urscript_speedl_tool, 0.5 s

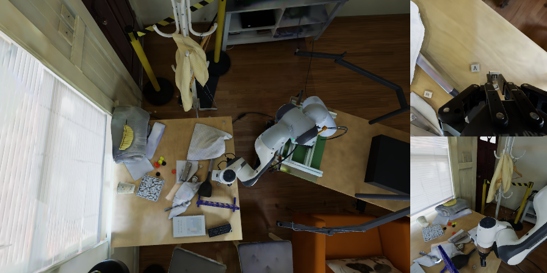R 130 1484 69, -1 100 1, 61 1 -79, 18. Camera 1552, 0 97 24, 100 0 0

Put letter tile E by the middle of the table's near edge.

speedl(in_tool([0.012, 0.029, 0.067, -0.01, 0.00, 0.05]), a=5)
rq_move(254)
